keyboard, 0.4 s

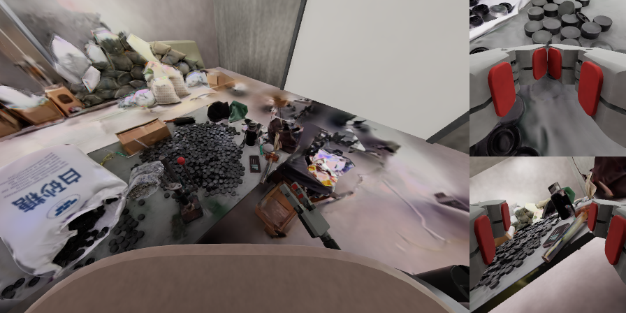R 310 691 379, -39 -10 92, 76 53 38, 106. L -609 799 31, -15 57 81, 99 3 16, 13. Base. Camera 823, -1 75 66, 100 1 0

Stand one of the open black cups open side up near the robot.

L> d8 s19 x1
